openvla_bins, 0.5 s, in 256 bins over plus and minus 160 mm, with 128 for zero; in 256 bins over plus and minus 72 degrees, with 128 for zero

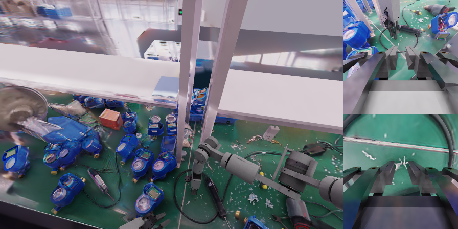R 118 410 913, -1 71 71, 12 -70 70, 29. L -31 431 670, 60 13 79, 62 55 -56, 17. Base. Camera 954, 1 -71 -71

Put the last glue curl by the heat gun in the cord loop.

127 130 130 128 128 128 152 128 128 128 128 128 128 65 128 128 128
